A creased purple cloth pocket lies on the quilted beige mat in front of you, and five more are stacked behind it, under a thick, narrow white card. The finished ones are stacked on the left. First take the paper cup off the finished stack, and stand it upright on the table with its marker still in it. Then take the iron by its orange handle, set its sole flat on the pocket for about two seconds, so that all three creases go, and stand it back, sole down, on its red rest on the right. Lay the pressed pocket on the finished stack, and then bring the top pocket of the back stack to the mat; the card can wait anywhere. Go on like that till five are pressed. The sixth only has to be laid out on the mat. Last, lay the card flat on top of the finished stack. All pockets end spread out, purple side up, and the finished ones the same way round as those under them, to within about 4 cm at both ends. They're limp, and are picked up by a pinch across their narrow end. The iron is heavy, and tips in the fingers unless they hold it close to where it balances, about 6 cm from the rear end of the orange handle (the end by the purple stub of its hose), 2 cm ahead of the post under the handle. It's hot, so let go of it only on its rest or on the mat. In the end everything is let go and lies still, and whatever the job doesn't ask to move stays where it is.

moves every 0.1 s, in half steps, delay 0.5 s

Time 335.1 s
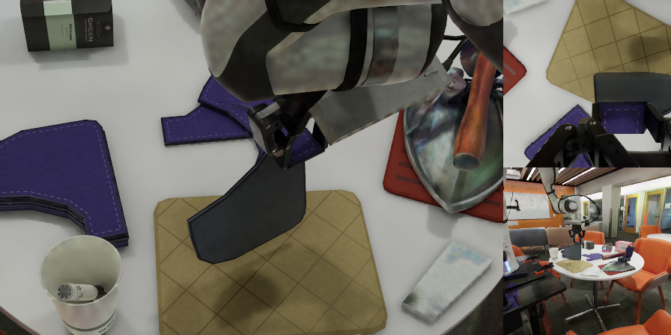C553 R526670386501600502415502447049e541530298

R424494557498510504490
R426494556497508503490
R426492558497508501490
R424492561499508502490
R427492558499508502490
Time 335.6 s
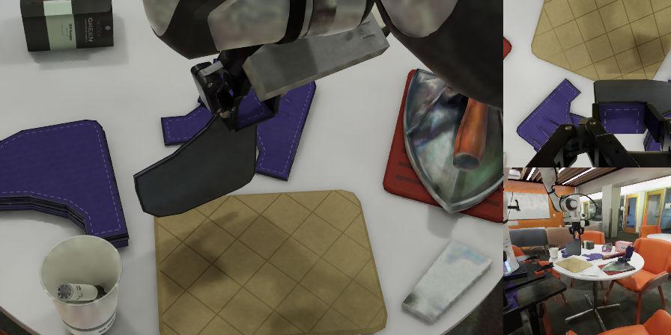C553 R510668396500600503412501452049e536533302

R427494560499508502490
R426494562499508502490
R429494561499508502490
R428492563500508500490
R425492564500508500490
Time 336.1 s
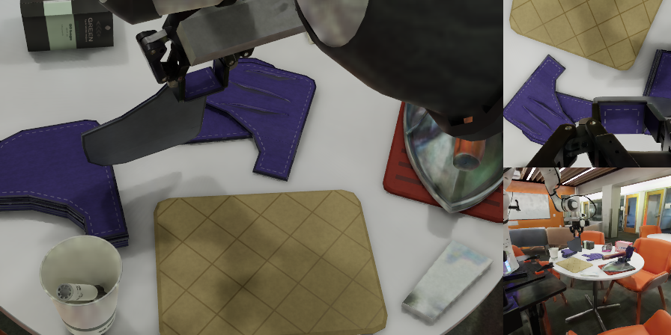C553 R496667406499600503410501457049e531540309

R428492563500508500490
R427492565500508500490
R427492569500508500490
R433492565500506500490
R431496564500506500490
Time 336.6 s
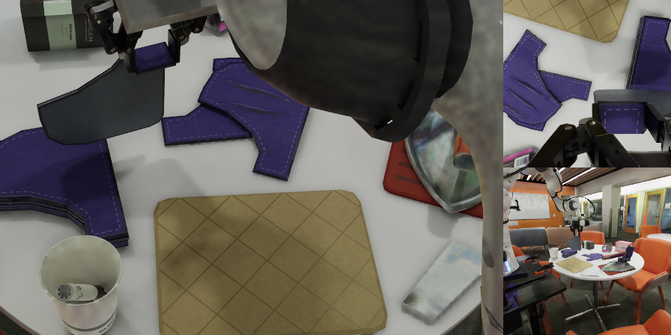C553 R482667415499600503408500462049e525548315

R430500564500506500490
R439508546500506500490
R448516530
R472528499503506499490
R491534475503506499490
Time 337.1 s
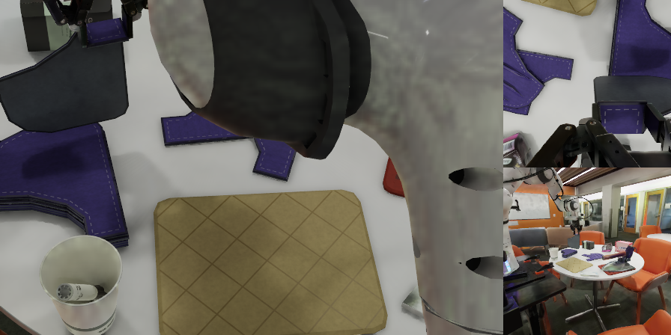C553 R468667424498600503406499466049e519560320

R509538454503506499490
R521540440
R529530436503504499490
R536522426
R539518419499502497490
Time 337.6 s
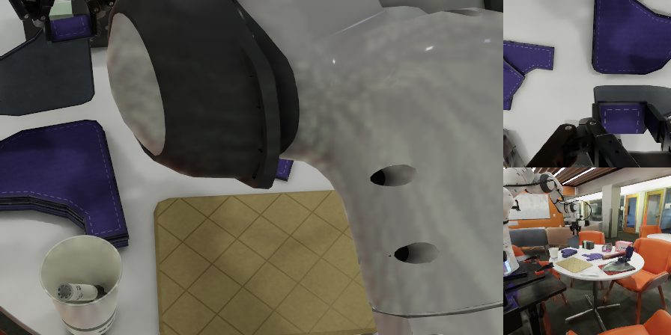C553 R459671427498600502405499469049e514569323

R540514421
R540518417
R540522415499500497490
R538518421
R538522421
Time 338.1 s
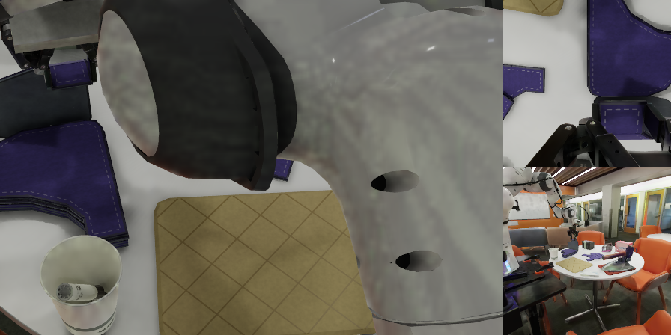C553 R460684417498600502404499472049e513566322

R539524423
R535512439
R535516439
R532516440
R529506452
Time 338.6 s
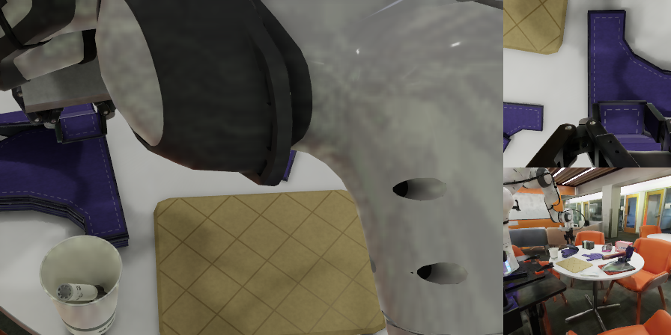C553 R464693404500600499404499472049e514562319

R527508453
R526504459
R525504461
R522498468
R522496474
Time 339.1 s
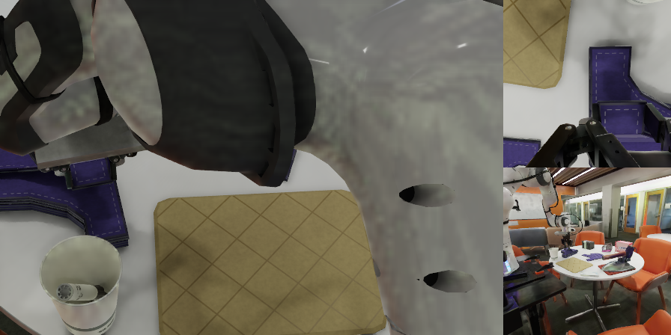C553 R467701394500600499404499472049e514560318

R519494480
R518494484
R517496485
R515492489
R514496493
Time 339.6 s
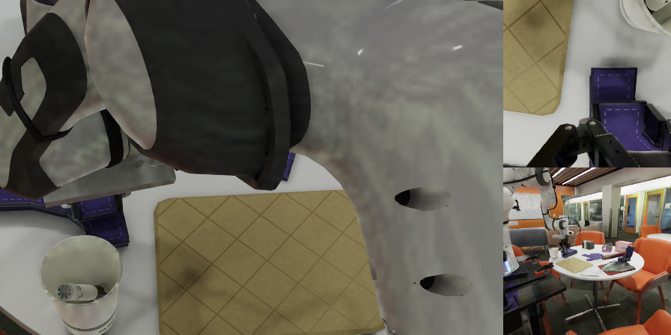C553 R469708387500600499404500472049e513560318

R513498495
R513500495
R512498497
R512494498
R511492500
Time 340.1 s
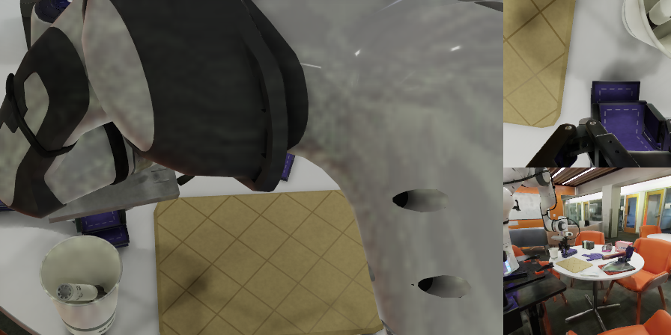C553 R470710385500600499404500472049e513560318

R510490502
R510490502
R510490502
R509490499
R508490497
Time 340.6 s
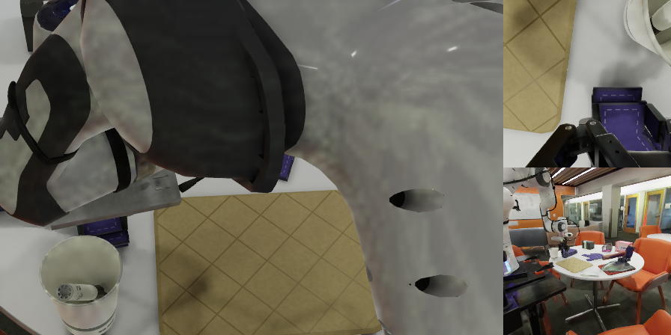C553 R470711384500600499404500472049e512560318

R508490497
R504490495
R502490496
R498492499
R498494499
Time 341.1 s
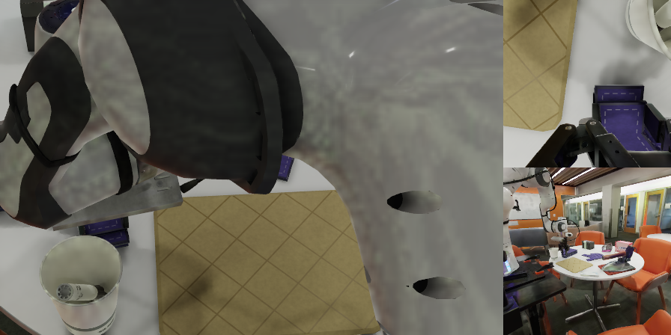C553 R471711385500600501404500472049e512560318

hold
hold
hold
hold
R498502499498500499517
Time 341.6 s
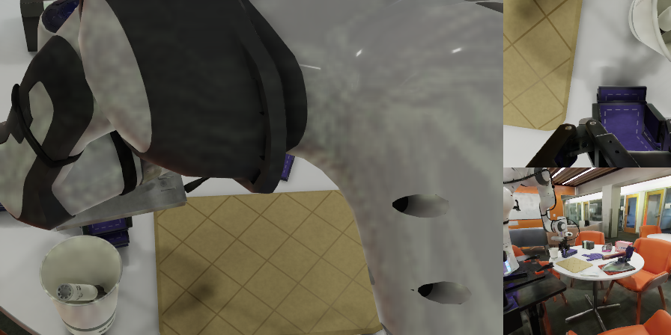C553 R471709384500600501404500472049e513559317

R498502499498500499517
R498500499498500499517
R498500499498500499511
R500492500
R500484500498504499500
R501464503498508499500
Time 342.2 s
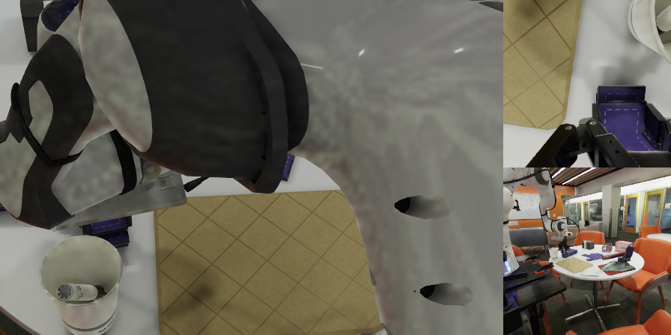C553 R471709384500600501404500472055e513559317

R503444503498512499500
R515442511498514499500
R531446515497516501500
R555470523497518501506
R574492531497522501506
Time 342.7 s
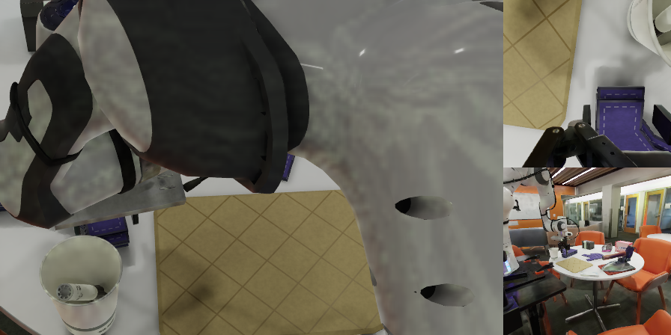C553 R471708384500600501404500474066e513557316

R562504524499518502506
R564512529498518504500
R564516534498520504500
R564518538498520504500
R572522546498522504506
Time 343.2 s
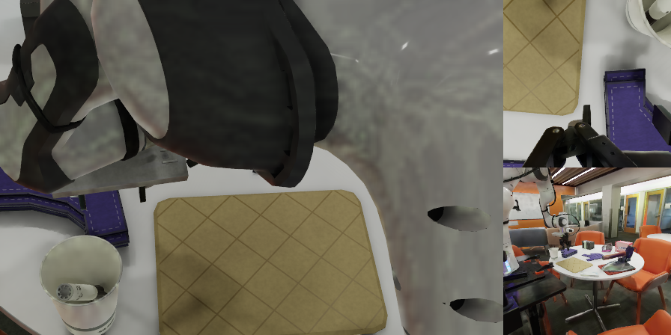C553 R477700389501600501402502483071e516554315

R574526551498524504506
R569528553500522504500
R569532558500522504500
R571532558500522504500
R566532559500522504500
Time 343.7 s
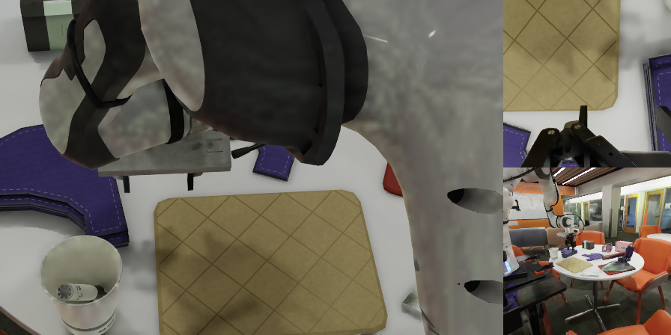C553 R489701393502600500400502493073e520554317

R568534559498522504506
R570534560498524504506
R566534559498522504505
R565538558500522504500
R558542553500520504500
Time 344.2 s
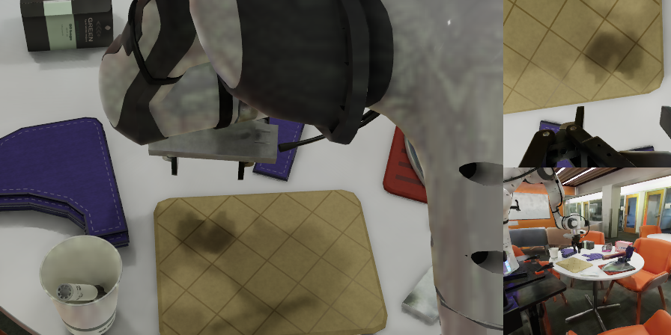C553 R505703402502600500400502508079e526557321

R549544549498518504500
R532540537498514504500
R519542532498510504500
R511542526500506504500
R510542524501506503500
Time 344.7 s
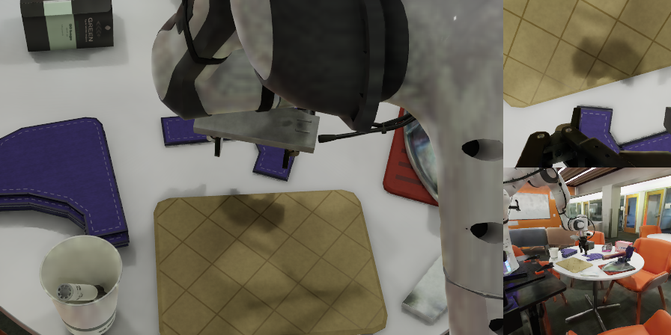C553 R519707410502600500402501521085e530561325

R510542522
R508536521
R505534519
R503534519
R503532519
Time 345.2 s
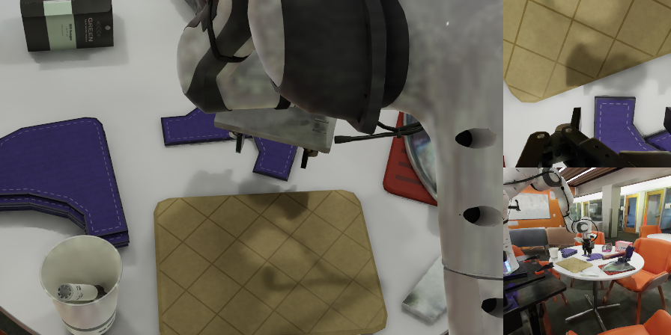C553 R524711413502600500403502526085e532566328

R504532517
R504532517
R502528516
R501524518
R501520518
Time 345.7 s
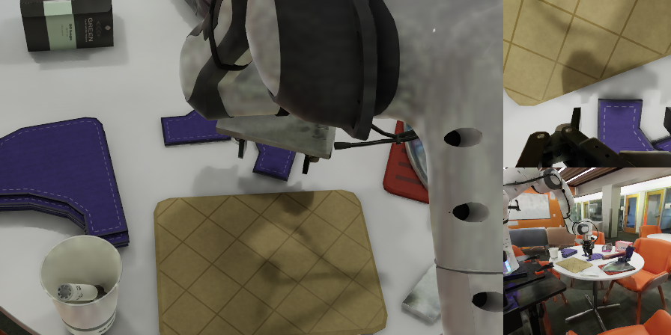C553 R525715414502600499404502527085e532569329

R501518518
R501518518
R501518518
R502516516
R502514512
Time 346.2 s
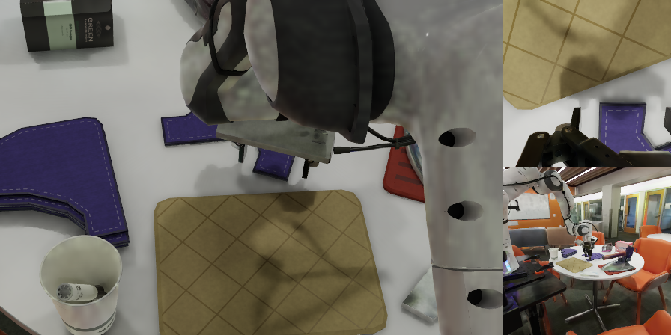C553 R525716414502600499404502527085e532571330

R499508506
R497502503
R496498500
R496496498
R497496497
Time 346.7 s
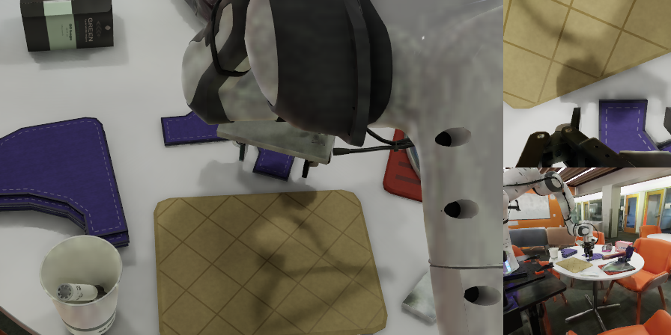C553 R525718415501600500404501529085e532572330

R499496497
R500496496
R500496496
R500496496
R500496496
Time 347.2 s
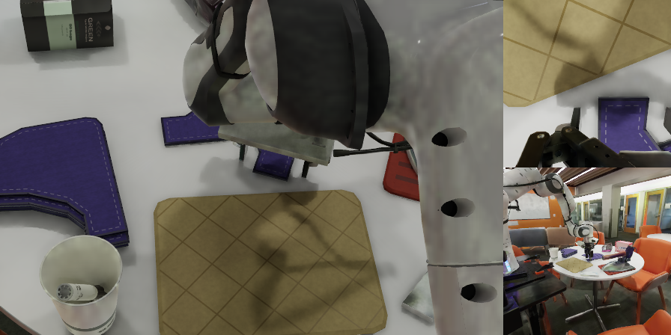C553 R525719416501600501404500528085e532574331

R500496496
R502496496498500499460
R502496496498500499460
R502496496498500499460
R502496496498500499460
R502496496498500499460
R501500494497500501460
R501502492497500501460
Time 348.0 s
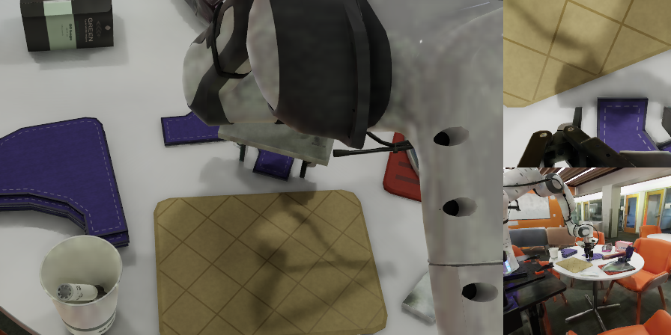C553 R525719416500600501404500528071e533574331

R501500494497500501460
R500500496498500499460
hold
hold
hold
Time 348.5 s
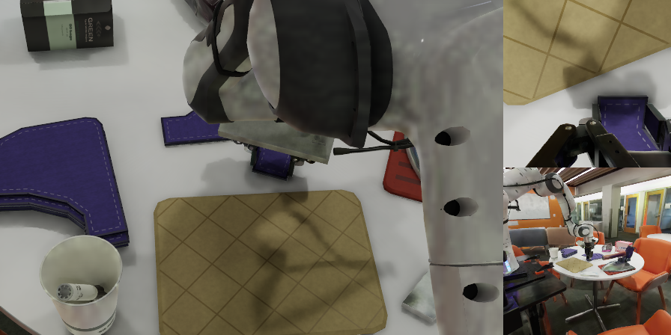C553 R525719416500600500404500528049e533574331

hold
R500492500
R500484500
R500460504
R501436507
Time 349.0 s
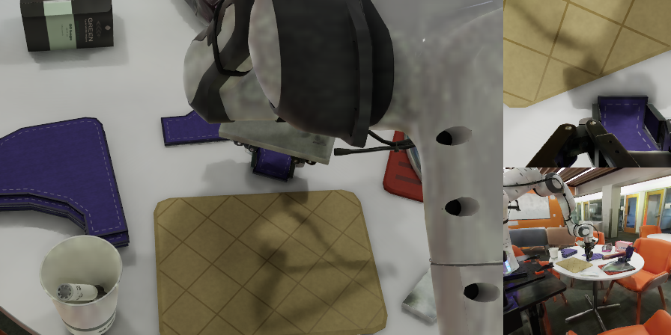C553 R525719416500600500404500528049e533573331

R506406518
R511382526
R517368536
R523362542
R528368553501484498490
R529376564501470498490
R529394569503462497490
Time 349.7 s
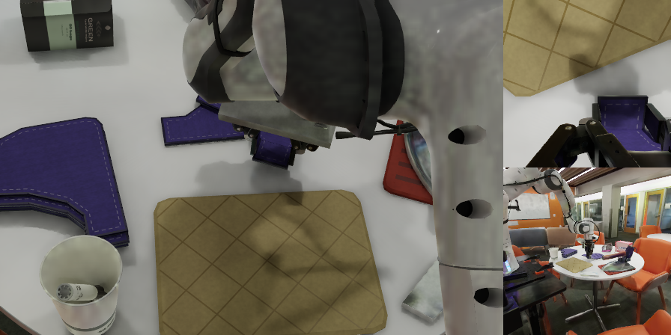C553 R525708418499600499404500528049e534567329

R524412571503460497490
R509434550503466497490
R497450532502470496490
R480466496502470496490
R466476468502466496490
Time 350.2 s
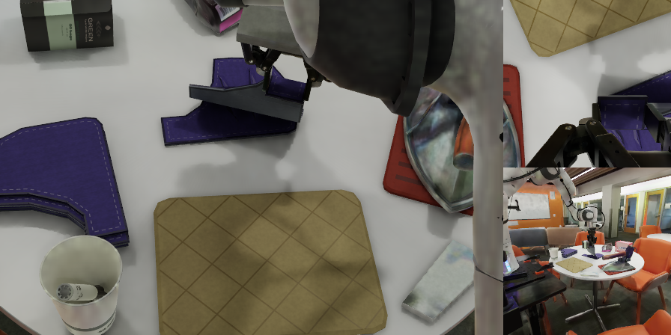C553 R528683426499600499402499518049e536558324

R459486443503462497490
R458490426503460497490
R461492427506464496490
R468498421506464496490
R472502418508462497490
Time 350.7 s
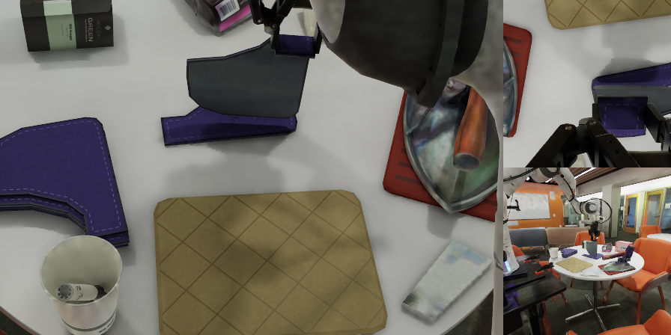C553 R526673429499600498400499497049e538554322

R478504423508464497490
R493514423510462498490
R508522425510462498490
R513520438510468498490
R529528443509468499490
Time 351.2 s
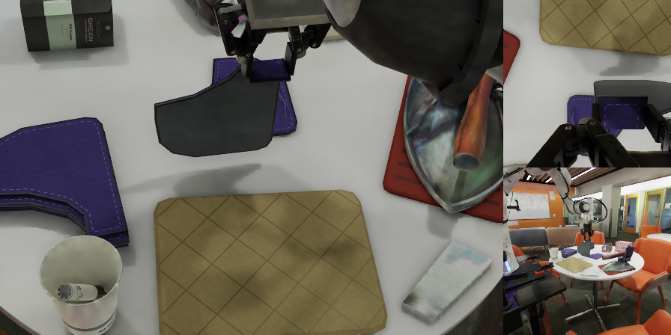C553 R518673416499600496403498476049e537547317

R540534447509466499490
R544538452509468499490
R546542452509478499490
R546544452509486499490
R540540458509492499490
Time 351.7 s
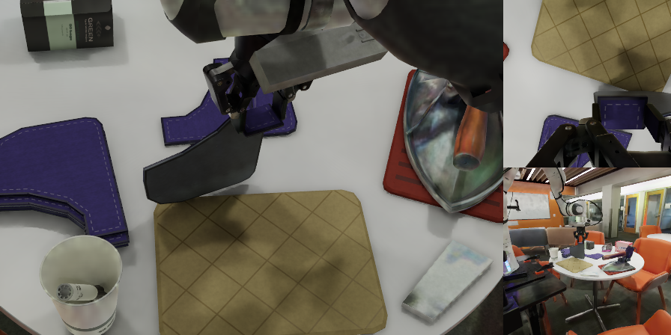C553 R517678400500600496411498455049e538541311

R541540459509496499490
R542540457509498499490
R542538463509498499490
R544544462509498499490
R545550465509498499490
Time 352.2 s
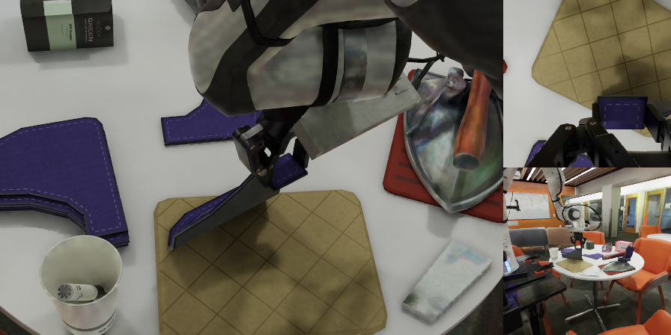C553 R525687388500600496418498443049e541539310

R541544476509498499490
R540554478509498499490
R539560480509498499490
R531550489507498499490
R529550493507498499490
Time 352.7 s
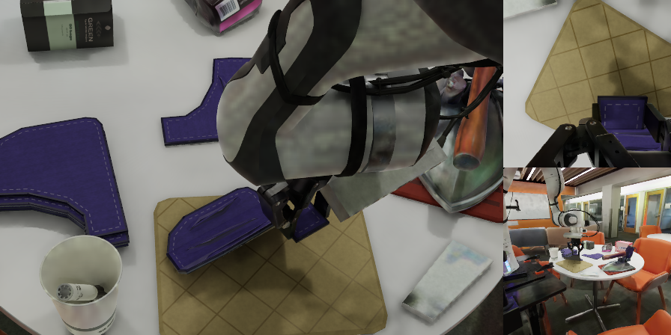C553 R532696375500600496419498442049e543539310

R527546498509498499490
R526544500509498499490
R524538504509498499490
R520536509507498499490
R517532511507498499490
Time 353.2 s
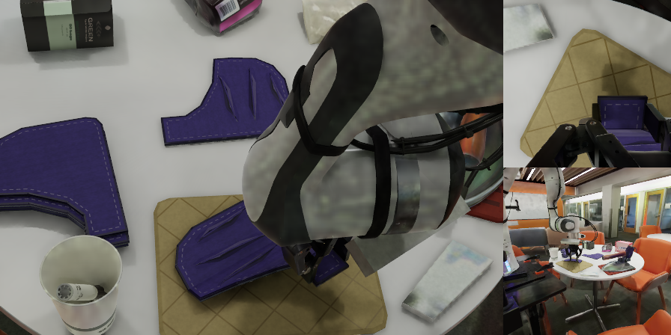C553 R538705367500600496419497442049e545542313

R515528515509498499490
R515528517509500499490
R515524517509500499490
R515524517509498499490
R514524519507498499490
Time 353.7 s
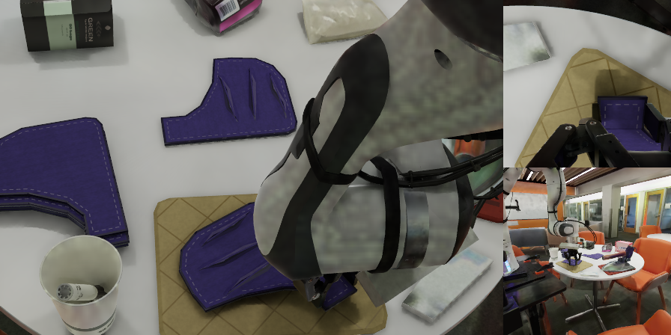C553 R541710363500600496419497442049e546545316

R512524518507498499490
R510520522507498499490
R510516524509498499490
R509512525509498499490
R510510528509498499490
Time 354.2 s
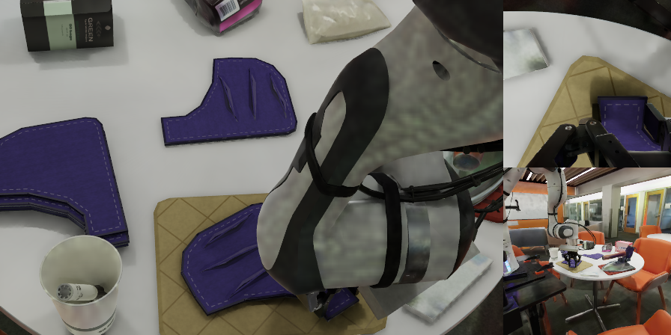C553 R542714362500600496419498442049e547547318

R510510528509498499490
R510510528509498499490
R508510523507500499490
R506510518
R502506512
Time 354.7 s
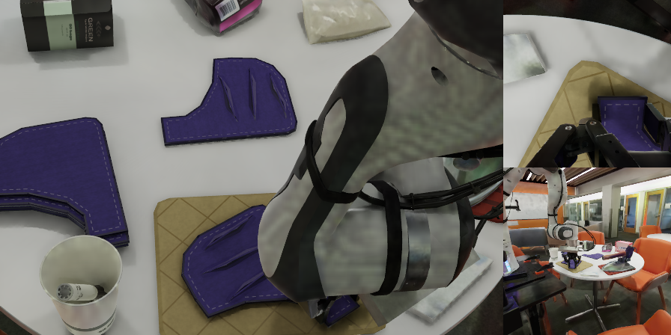C553 R542715361500600496419497442049e547549319

R498502506
R497500503
R496498500
R496496498
R496498498
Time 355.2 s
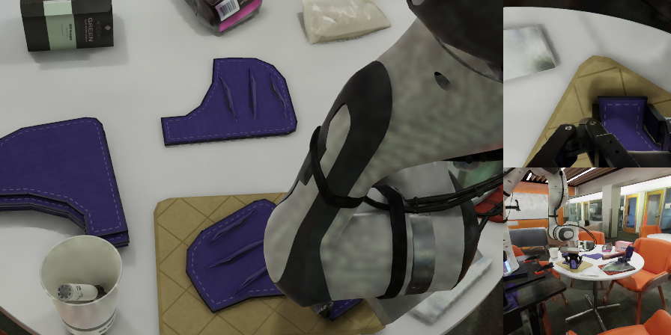C553 R544716364500600500419500441049e547550320

R496498498
R497498497
R499498497
hold
R503498499
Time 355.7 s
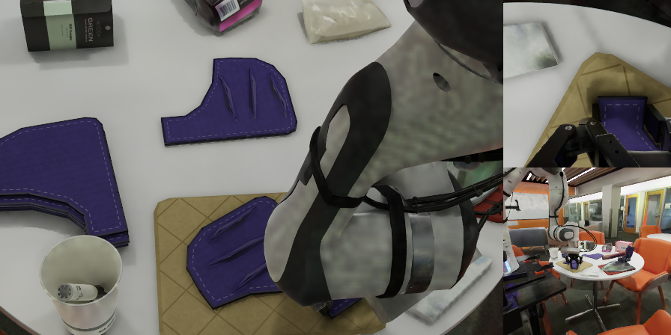C553 R543716365500600500419500441049e547551320

R503498499
R503498499
R501498498
hold
hold
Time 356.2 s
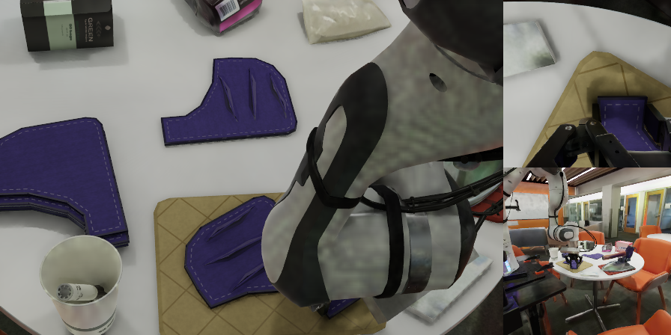C553 R543716365500600500419500442049e547551320

R501496498500500500517
R501496498500500500517
R501496498500500500517
R501494498500500500511
R499488497
R499480497500502500500
R501458498500508500500
R503438499498514499500
R513418510497522501500
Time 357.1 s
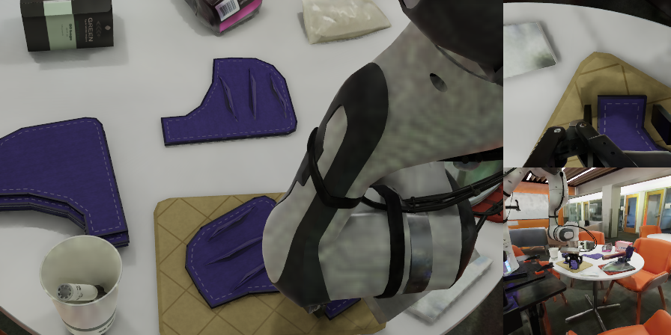C553 R543716365500600500419500442066e547550320

R524406521497526501500
R539402541497530501500
R551404554497534503500
R560408569497536503500
R562412579497538503500
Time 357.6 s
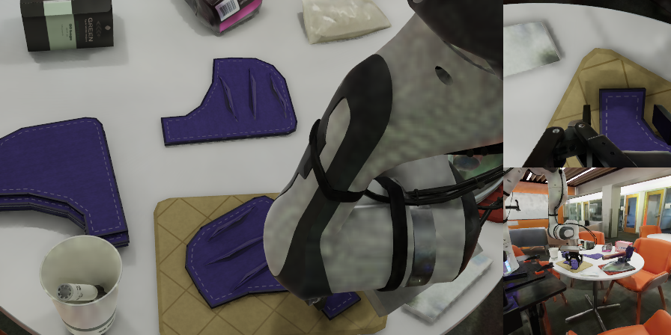C553 R544711366501600501416501445066e547546317

R564418586497538503500
R562422589496538505500
R557438587496534505500
R554450584496532505500
R548466572496528505500
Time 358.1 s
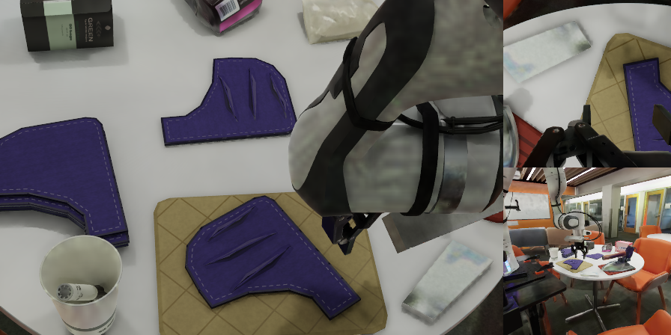C553 R553693377502600502407502463066e549538309

R545480573496526505500
R547490579498526506500
R545500578498526506500
R549512584496526505500
R552518587495526507500
